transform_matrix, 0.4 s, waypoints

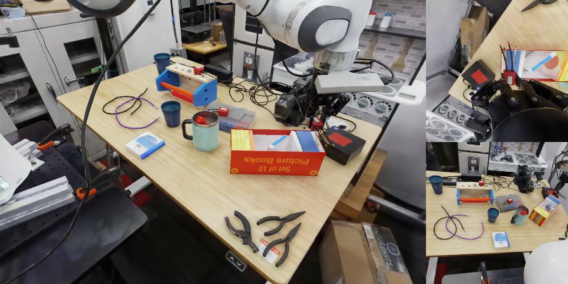R 670 -431 145, 2 -2 -100, -65 76 -3, 31. Camera 55 -589 533, 58 52 -63, 66 -75 -1
matrix: -0.760 -0.650 0.021 0.670 -0.650 0.759 -0.024 -0.431 0.000 -0.032 -0.999 0.145; gripper: 0.031

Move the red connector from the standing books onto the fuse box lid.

matrix: -0.759 -0.651 0.007 0.663 -0.651 0.759 -0.008 -0.424 0.000 -0.011 -1.000 0.149; gripper: 0.001
